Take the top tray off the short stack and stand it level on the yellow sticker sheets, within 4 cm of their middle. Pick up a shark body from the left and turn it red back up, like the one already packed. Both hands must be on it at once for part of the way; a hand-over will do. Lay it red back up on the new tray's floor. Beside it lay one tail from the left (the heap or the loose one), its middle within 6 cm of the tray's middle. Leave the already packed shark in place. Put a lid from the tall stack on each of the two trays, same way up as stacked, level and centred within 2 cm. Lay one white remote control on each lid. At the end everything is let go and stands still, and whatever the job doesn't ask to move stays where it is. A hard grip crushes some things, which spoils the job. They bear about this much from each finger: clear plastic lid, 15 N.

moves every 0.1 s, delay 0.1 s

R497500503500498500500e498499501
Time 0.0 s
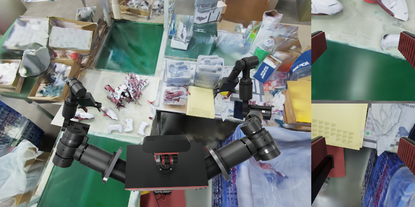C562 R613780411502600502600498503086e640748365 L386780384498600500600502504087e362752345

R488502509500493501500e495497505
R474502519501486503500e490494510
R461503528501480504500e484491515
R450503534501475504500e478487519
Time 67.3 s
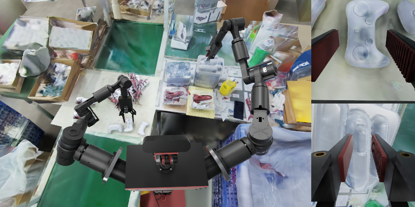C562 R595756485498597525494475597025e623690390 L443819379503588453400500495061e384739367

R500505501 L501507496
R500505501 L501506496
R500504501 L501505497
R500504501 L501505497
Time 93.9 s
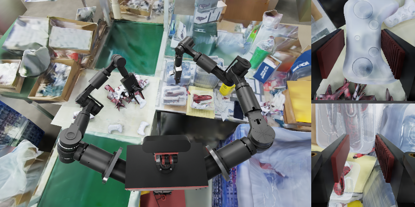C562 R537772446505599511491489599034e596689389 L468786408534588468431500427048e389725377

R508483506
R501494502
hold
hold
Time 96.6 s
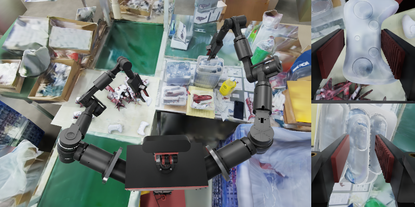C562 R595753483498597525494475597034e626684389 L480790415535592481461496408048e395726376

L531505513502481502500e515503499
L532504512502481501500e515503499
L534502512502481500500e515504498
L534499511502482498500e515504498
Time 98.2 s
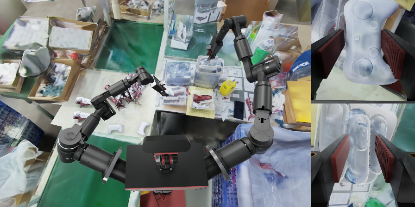C562 R595753483498597525494475597034e626684389 L516788427545589512530498405048e411730374

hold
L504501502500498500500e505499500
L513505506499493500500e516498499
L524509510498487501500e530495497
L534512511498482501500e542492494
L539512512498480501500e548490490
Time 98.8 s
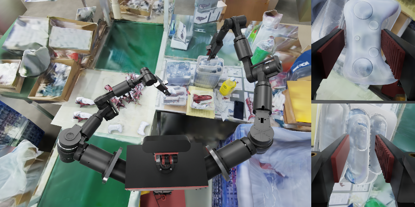C562 R595753483498597525494475597034e626684389 L524791431541589518548495413048e420728373

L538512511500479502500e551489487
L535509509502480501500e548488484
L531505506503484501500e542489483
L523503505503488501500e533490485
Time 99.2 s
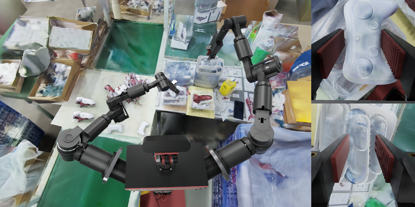C562 R595753483498597525494475597034e626684389 L537796436533590530572497431048e437725369

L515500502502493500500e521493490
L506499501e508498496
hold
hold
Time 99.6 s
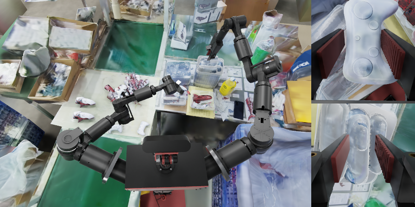C562 R595753483498597525494475597034e626684389 L542796436531589533576498435048e445723366

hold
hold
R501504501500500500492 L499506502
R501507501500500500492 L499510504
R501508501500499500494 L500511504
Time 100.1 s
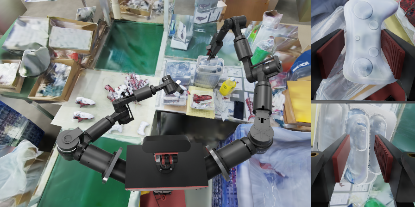C562 R596754483498597525494475597026e626684389 L541797438531589534577498436048e445723365

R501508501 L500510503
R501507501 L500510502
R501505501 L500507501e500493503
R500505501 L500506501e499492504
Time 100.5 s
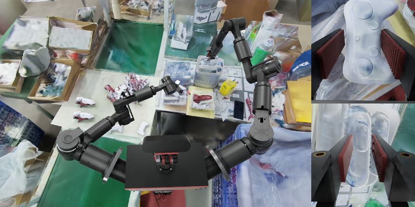C562 R596757484498597525494475597025e626686389 L541802438530589533576498436048e445723365

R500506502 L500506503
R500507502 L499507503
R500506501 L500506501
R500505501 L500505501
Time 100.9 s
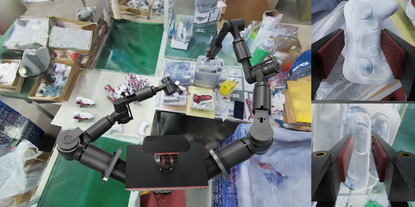C562 R596759485498597525493475597025e626687389 L541803440530589534577498436048e445722365

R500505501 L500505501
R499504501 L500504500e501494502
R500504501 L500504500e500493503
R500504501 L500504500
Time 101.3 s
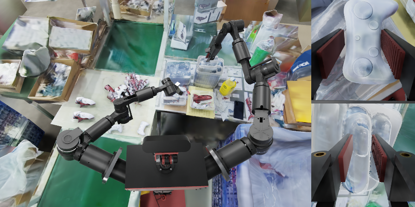C562 R595761485498597525493475597025e626688389 L542806438531589533576498435048e446721365

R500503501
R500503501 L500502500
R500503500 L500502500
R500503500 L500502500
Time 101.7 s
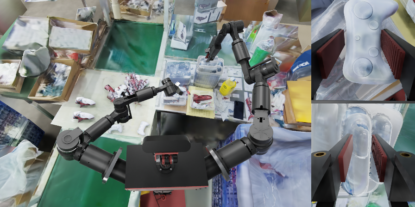C562 R596762485498597525493475597025e625688389 L541806440531589534576498435048e446721365

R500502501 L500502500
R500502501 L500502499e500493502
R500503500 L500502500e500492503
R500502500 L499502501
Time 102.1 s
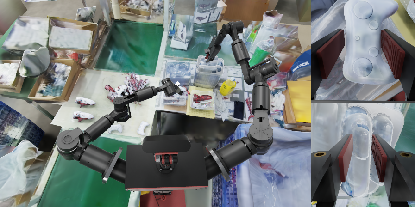C562 R596763486498597525493475597025e625688389 L542806440531589534576498436048e446720366

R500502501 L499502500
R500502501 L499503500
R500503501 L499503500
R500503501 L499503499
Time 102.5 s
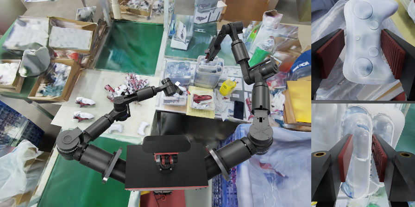C562 R595764486498597525493475597025e625689389 L542807441531589534576498436048e446719366

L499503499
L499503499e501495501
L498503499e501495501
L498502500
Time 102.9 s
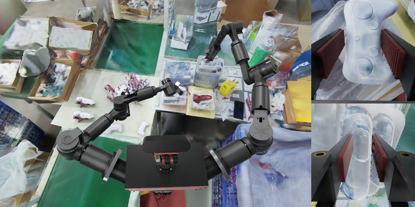C562 R595764486498597525493475597025e625689389 L542807441531588534576498435048e445718367

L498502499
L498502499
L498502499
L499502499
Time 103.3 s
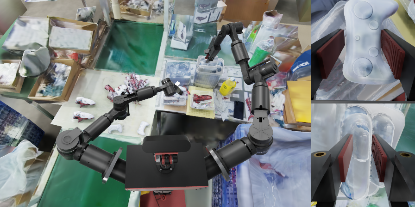C562 R595764486498597525493475597025e625689389 L542807441531588534576498435048e445718367

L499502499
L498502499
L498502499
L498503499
